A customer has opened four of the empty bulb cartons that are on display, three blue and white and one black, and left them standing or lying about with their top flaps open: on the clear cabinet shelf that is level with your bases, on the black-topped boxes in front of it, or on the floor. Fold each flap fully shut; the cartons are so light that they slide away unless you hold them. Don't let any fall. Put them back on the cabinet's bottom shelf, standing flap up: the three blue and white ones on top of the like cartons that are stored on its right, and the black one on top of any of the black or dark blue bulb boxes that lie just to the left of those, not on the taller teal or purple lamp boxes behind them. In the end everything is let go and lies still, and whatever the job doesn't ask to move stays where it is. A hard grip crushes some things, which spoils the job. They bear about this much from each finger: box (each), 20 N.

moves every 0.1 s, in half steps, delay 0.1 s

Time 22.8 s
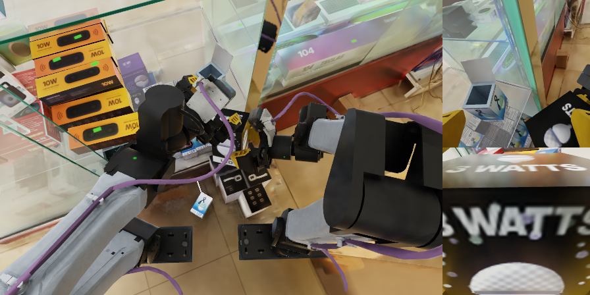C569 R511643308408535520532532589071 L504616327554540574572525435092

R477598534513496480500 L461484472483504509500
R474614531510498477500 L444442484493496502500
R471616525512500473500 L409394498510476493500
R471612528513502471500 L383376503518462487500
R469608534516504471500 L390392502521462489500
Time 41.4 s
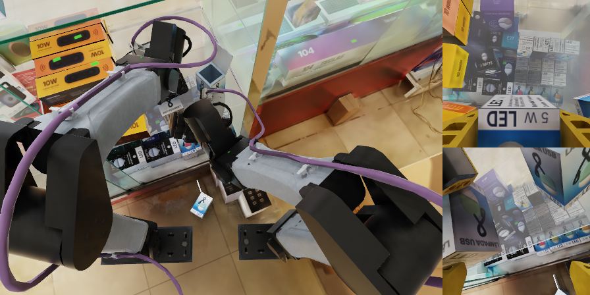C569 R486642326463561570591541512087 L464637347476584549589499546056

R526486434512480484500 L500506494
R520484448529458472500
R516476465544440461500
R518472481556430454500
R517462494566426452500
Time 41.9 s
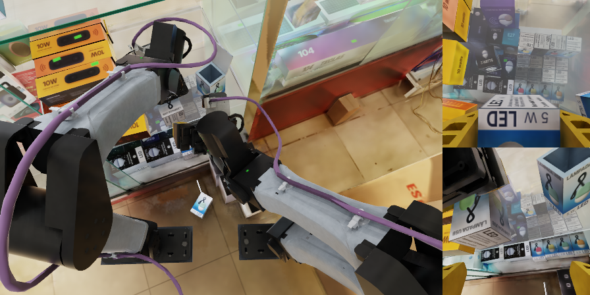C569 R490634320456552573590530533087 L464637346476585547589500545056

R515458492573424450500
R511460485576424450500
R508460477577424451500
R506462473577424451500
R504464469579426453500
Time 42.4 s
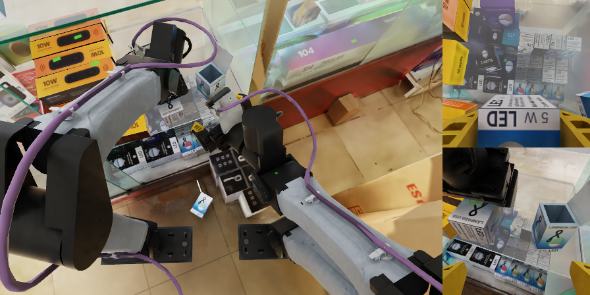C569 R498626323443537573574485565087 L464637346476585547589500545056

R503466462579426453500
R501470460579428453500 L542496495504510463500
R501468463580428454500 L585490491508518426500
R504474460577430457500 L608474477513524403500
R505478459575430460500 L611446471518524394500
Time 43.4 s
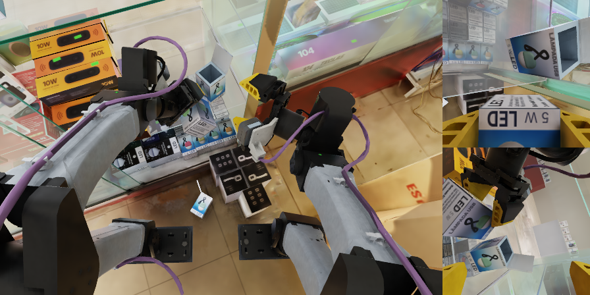C569 R512614322417517554507408540087 L485637336542577548572440533056

R509496484524476495500 L577408508518532400500
R499504483507482501500 L567408510514536405500
R494508480499486504500 L557410506512538410500
R491510481495488506500 L544406508512540422500
R492510482492488506500 L534402507513542430500
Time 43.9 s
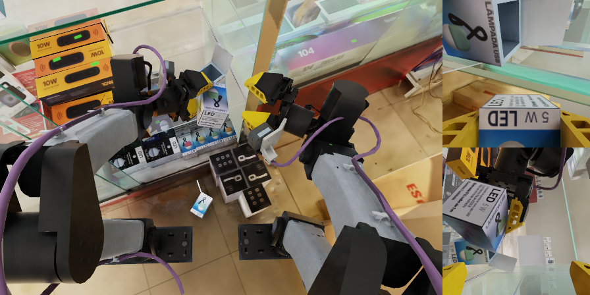C569 R515612322413513548495402518087 L498628338583536542527407526056

R494512486489492506500 L524414503510540444500
R497514492486496506500 L515426498508538456500
R497512492486498506500 L510448495504526472500
R497510492489498506500 L506464497501516484500
R497510492489498506500 L503470497504510493500
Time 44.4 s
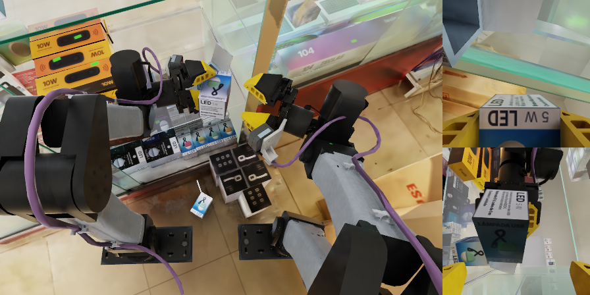C569 R515612322413513547495402519087 L502621340595510528502404528056

R497510492489498506500 L501476499507508495500
R497510492489498506500 L500476500508508497500
R497510492489498506500 L501476501508508497500
R497510492489498506500 L500478500508506497500
R498510493490498505500 L501478501508506497500
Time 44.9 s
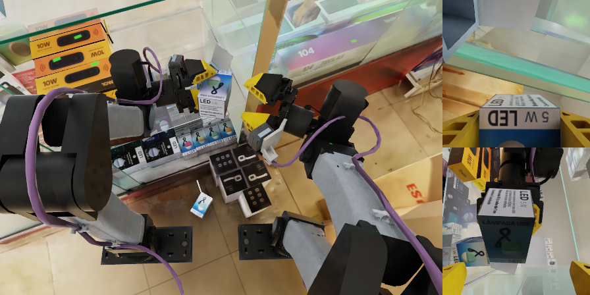C569 R515612322413513547496402520087 L502620340596509527501404529056

R498510493492498503500 L501482501510506498500
R497508494494498503500 L499486501507504498500
R497506494 L499494501
R498506496
R499502499
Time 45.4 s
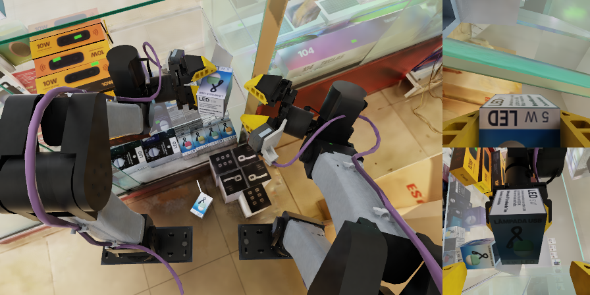C569 R515613321412513546498403524087 L502617340597507524501403525056

R499502499 L499504501
hold
hold
hold
hold
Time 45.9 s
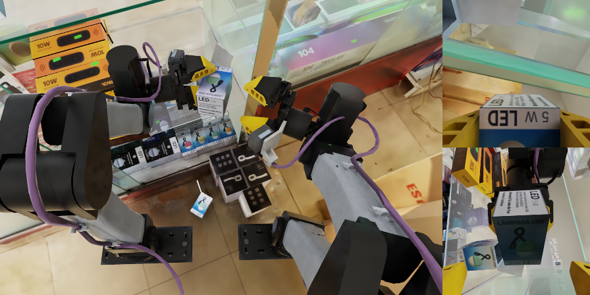C569 R515614320412513546498403525087 L502617340597507524500403525056

hold
R497496506504504498500
R493498510506508497500
R491496513506510497500
R488490516508512497500
R488488519508512497500
R487490520508512497500
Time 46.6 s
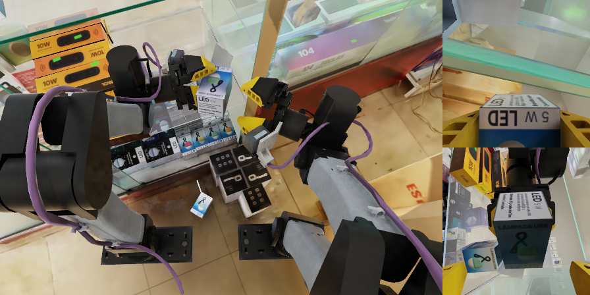C569 R513615321413513547499403524087 L502617340597507524500403525056

R483490525508512497500
R480492528508514497500
R475488536510512498500
R471480544511512500500
R468484544510510498495
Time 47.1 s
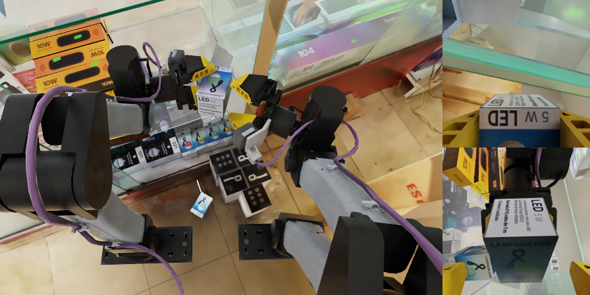C569 R507614323413512548499403522087 L502617340597507524500403525056

R466482540510510498495
R474486531508506497495
R481488523507502498495
R492484523508502497495
R497478521510502498495
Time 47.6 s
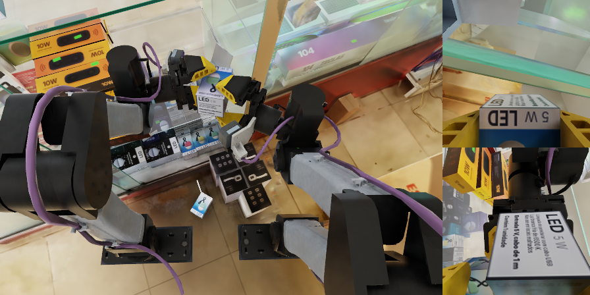C569 R501617324412514546498403525079 L502617340597507524500403525056

R498480520510504498495
R499480521508504497495
R498482520507504498495
R499484518507504498495
R499488516506504497495
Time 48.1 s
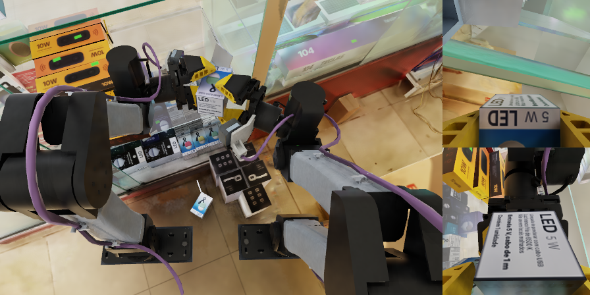C569 R501616325412513546498403523070 L502617340597507524500403525056

R500492511504504498495
R500494508504504498495
R500500503501502499495
R501500501501500499495
R500500500501500499495
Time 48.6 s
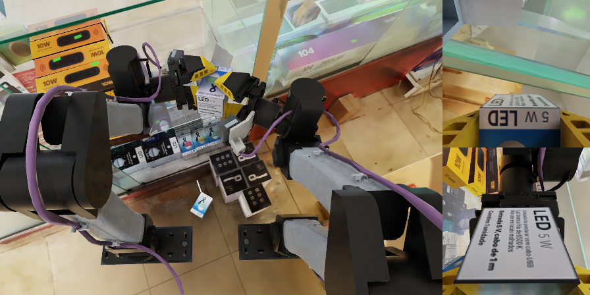C569 R501615327413513548498402521062 L502617340597507524500403525056

R500500500501500499495
R501500499500500500495
R501500499500500500495
R500498500501500501495
R500498500501500501495
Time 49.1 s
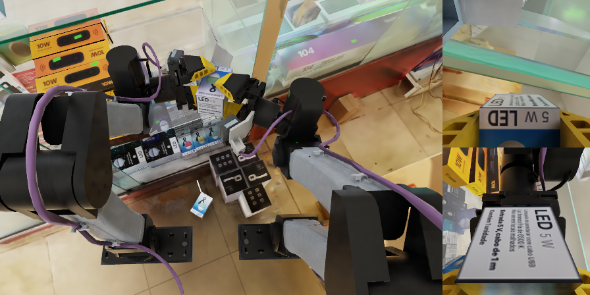C569 R501615327413513548497402521056 L502617340597507524500403525056

R501498499501500501495
R501498499501500501507
hold
hold
hold
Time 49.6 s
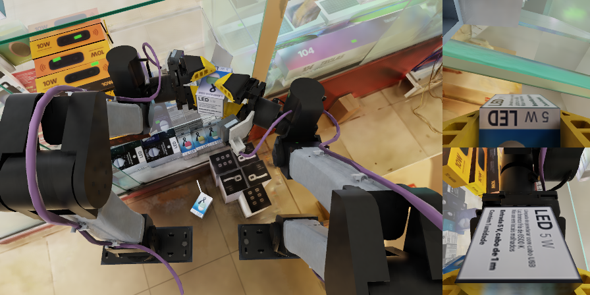C569 R501615327413513548497402521055 L502617340597507524500403525056

L501500499500500500532
L501500499500500500532
L500500500500500500518
R500506497
R500508497
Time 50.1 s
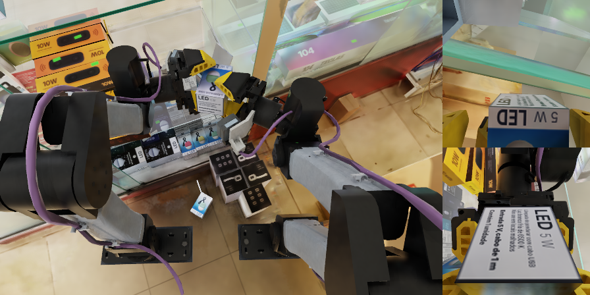C569 R501614327413511548498402519055 L502617340597507524500403525087

R500508497
R500508497 L484498485501504501500
R500506497 L469496472501506501500
L458496469501506501500
L456494468501506499500
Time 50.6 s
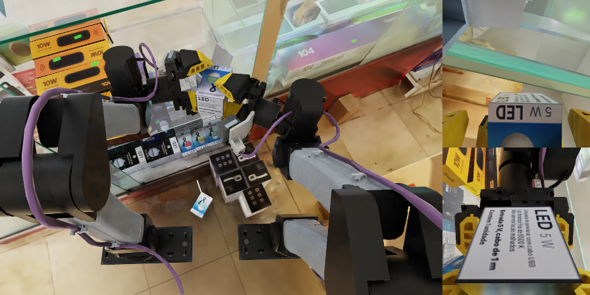C569 R501614327413512548498402520055 L499618339596508526501403525087

L465498476497504500500
L471500487496502502500
L469506525496488510500
L466512561497476519500
R511510515490528505500 L469508569501476517500
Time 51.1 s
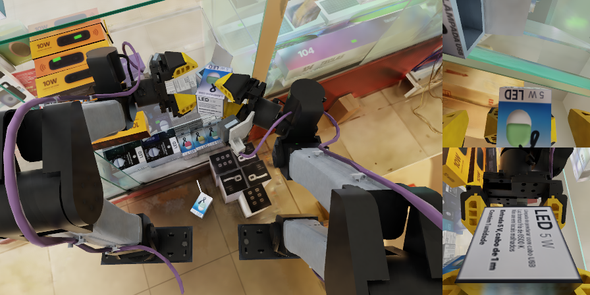C569 R501614327413512548498402520055 L491618340594512531503404527087

R522520529479556511500 L473508568501482514500
R522530529472570515500 L482514543499490507500
R521522527475574518500 L487518523496494504500
R525530526475576518500 L493516507
R532540524472576518500 L493514505
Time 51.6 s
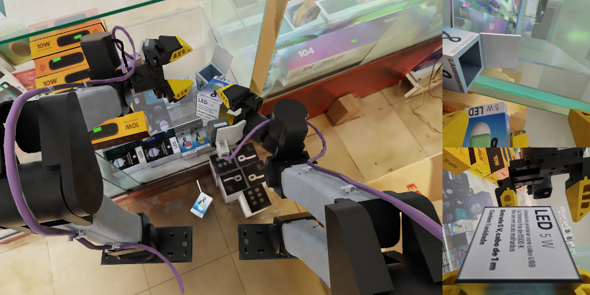C569 R501625327429521567510408539055 L488618350590517540507404525087

R539538522474576519500 L496506502499502499500
R543532524477578519500 L499500499498504496500
R549538518475580521500 L500500500498504496500
R551546512474582522500 L500498500498504496500
R550548508476584529500 L500498500498504496500
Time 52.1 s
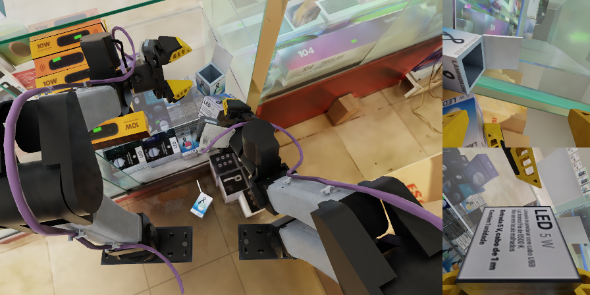C569 R503636327456534583531419549055 L488618350590518540507404526087

R543548504479586535500 L501498499498504496500
R534556490483584539500 L500498500498504496500
R526560481488582540500 L500498500498504496500
R509558481498574544500 L500498500500504497500
R492550488506566546500 L501496499501504496500
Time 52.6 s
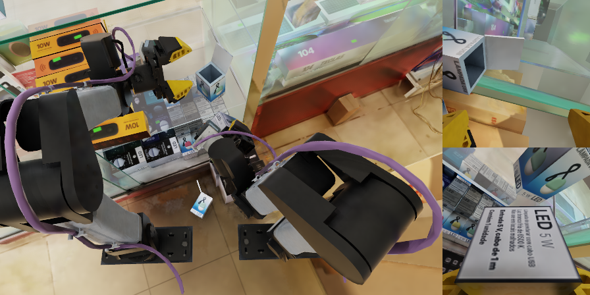C569 R507654321491551586564436544055 L488619350590518540507404527087

R477550498513556545500 L503494497
R463546507519548545500 L501496499
R453554516522538542500
R447560519523532540500
R443570526521528539500
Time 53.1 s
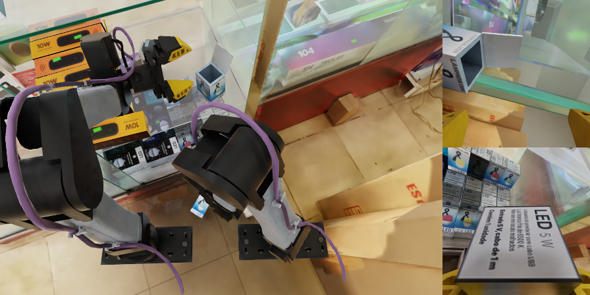C569 R503671317505553585581448528055 L488618350591516539506404527087

R439576534521524539500
R436588552520518540500
R436600564517512540500
R439598593519508539500
R440590619518504536500
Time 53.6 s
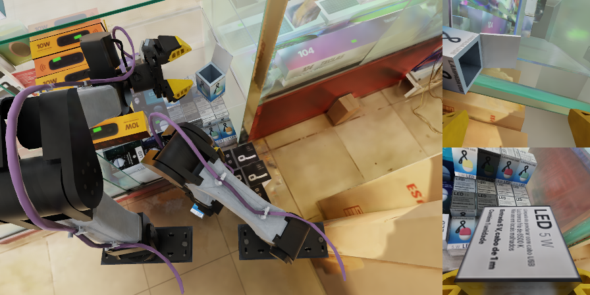C569 R491696324504549587592465515055 L488618350591516539506404526087

R447568644520500535500
R453554652520496529500
R464542649516492521500
R473540641513490515500
R480528631510490512500
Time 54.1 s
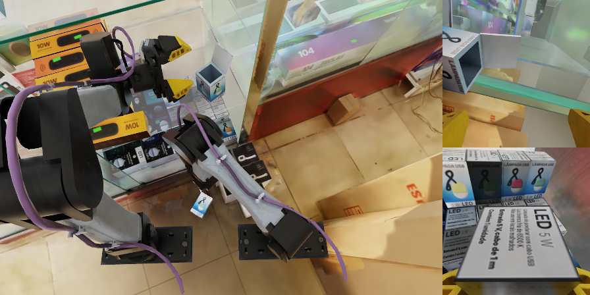C569 R484711349500540591599485506055 L488618350591516539506404526087

R484522624509490511500
R489504598510496509500
R493492575513502509500
R496496537509500502500
R496504516
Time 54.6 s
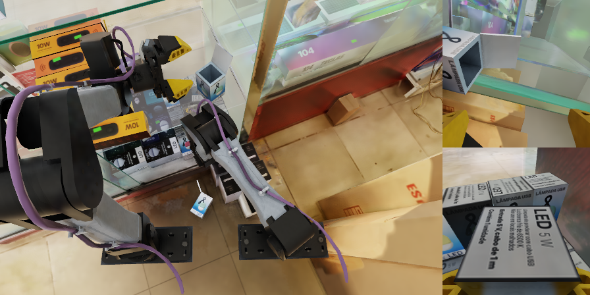C569 R483712375497529596600499503055 L488618350591516539506404526087

R496508504
R494508503
R493504505
R495504506
R496502504
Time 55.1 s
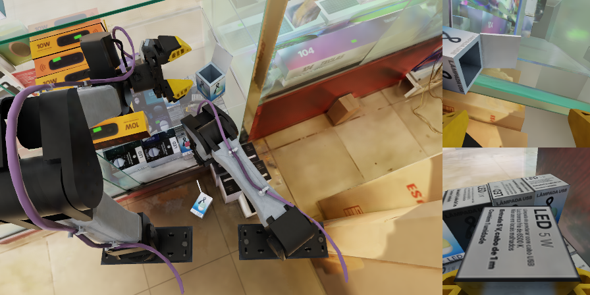C569 R483712375497528596600500503055 L488618350591516539506404526087

R496500504
hold
hold
hold
hold
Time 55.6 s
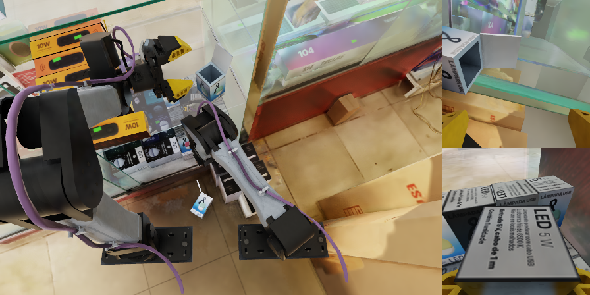C569 R482712376496528596600499505055 L488618350591516539506404526087

hold
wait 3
R500510500
R501518499
R501526499
R503530497
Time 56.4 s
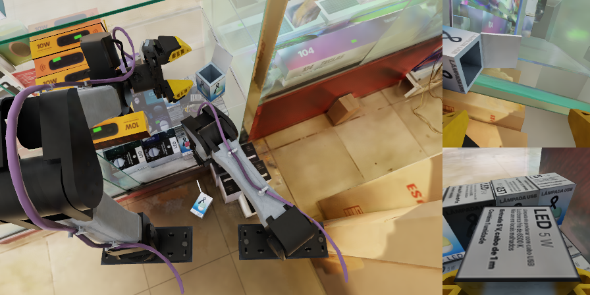C569 R482714376496528596600498505055 L488618350591516539506404526087

R501522501
R501514501
R504514496499502499516
R505514494499502499516
R505512494499502499509
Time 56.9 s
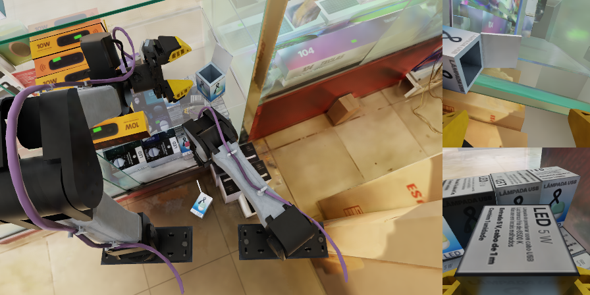C569 R482717376496527596600499505066 L488618350591516539506404526087

R503506497
hold
hold
R501476482505506507500
R500450465512508514500
R503454440503506514500
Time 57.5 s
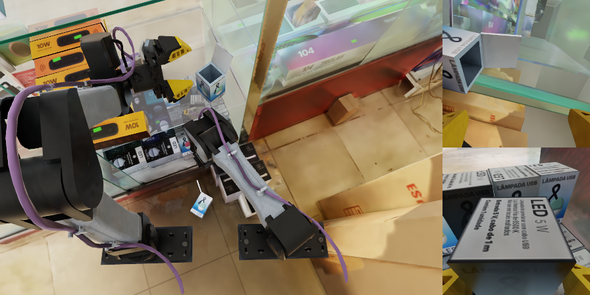C569 R483719374497528596600498504070 L488618350591516539506404526087

R490448434501502517500
R497458432480494519500
R513474427460490520500
R537484404439490520500
R548494383424490517500
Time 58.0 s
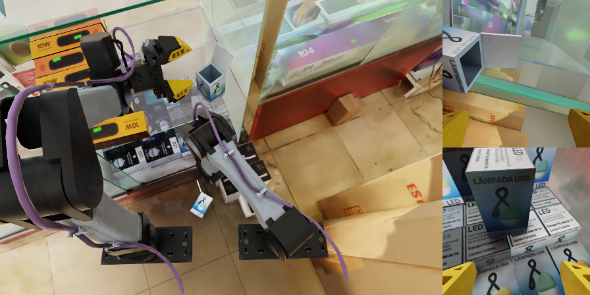C569 R489720355494546588600498508070 L488618350591516539506404526087

R561490363417492516500
R563486346413494515500
R565484329410494515500
R570484314407494512500
R583488318407494510500 L520526475519502518500
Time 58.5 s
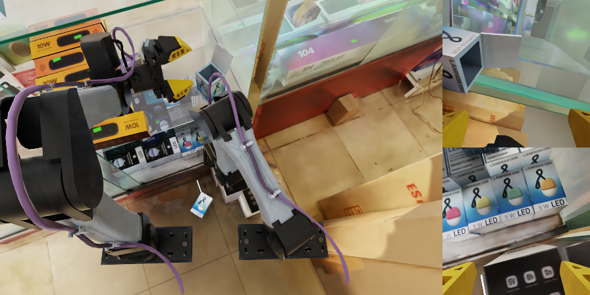C569 R504717327489584554599506511070 L488618350591516539506404526087

R593488325407494507500 L542554449540504534500
R594488372417496511500 L555586420546506545500
R587484409426500513500 L567588409553512552500
R574480437435502514500 L557592411553516554500
R562476454440504515500 L549602414551518557500
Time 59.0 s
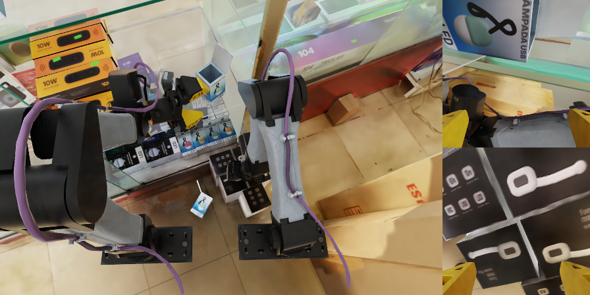C569 R525716308487598511599514498070 L497637333589530535524405519087

R548476454438504514500 L538608418549520559500
R540476445434506513500 L531608422551522560500
R531474458438506508500 L517616434546526562500
R525472466441506505500 L508624444542526563500
R515482481456504503500 L497624473541526559500
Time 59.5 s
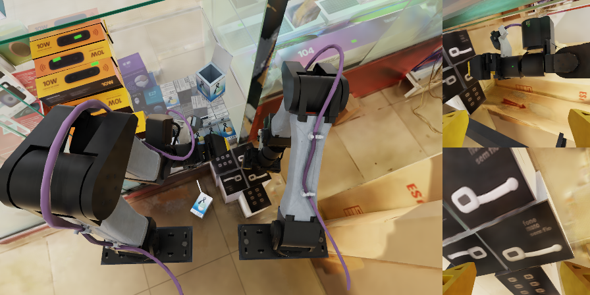C569 R537714314483598489598516487070 L504663310579555526557418500087

R508490488470504503500 L493620493539526555500
R500492467473502503500 L485616508535526551500
R498492455475502504500 L482612513533526547500
R496492448476502502500 L481614518532524545500
R498492449479502502500 L477618514529524546500
